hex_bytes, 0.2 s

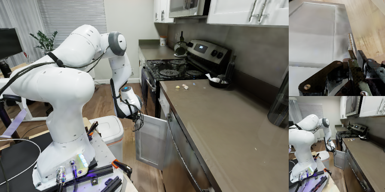R -79 717 912, 11 96 25, -94 1 35, 9. Camera 458, 0 47 88, 100 0 0

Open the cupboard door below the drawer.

9397F47B47C386D703FFF
